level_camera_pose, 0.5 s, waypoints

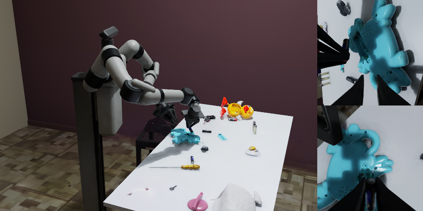R 157 735 1711, -17 90 41, 92 0 39, 13. L 87 734 1754, 60 65 -47, -65 74 18, 17. Base. Camera 807, 0 34 94, 100 0 0
R539684678483590541592500539013 L522683688560565453435574518017 B500500500

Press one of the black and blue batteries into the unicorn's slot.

R540683678483590541592500538008 L522683688561565454435574517018
